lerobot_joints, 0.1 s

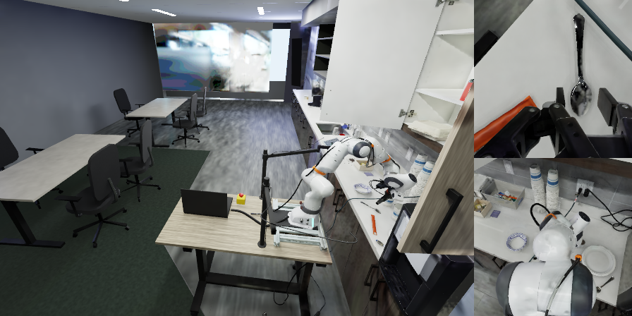R joints 29 30 -17 -110 41 124 36, 547 220 103, -22 37 -90, 78 62 7, 40. Camera -340 -1300 1191, -13 88 -46, 99 15 0
{"j1.pos": 29.1, "j2.pos": 29.9, "j3.pos": -16.6, "j4.pos": -110.2, "j5.pos": 40.6, "j6.pos": 124.3, "j7.pos": 36.1, "grip.pos": 45}

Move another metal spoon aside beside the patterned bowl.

{"j1.pos": 27.7, "j2.pos": 32.1, "j3.pos": -15.8, "j4.pos": -107.6, "j5.pos": 42.7, "j6.pos": 123.0, "j7.pos": 35.0, "grip.pos": 46}
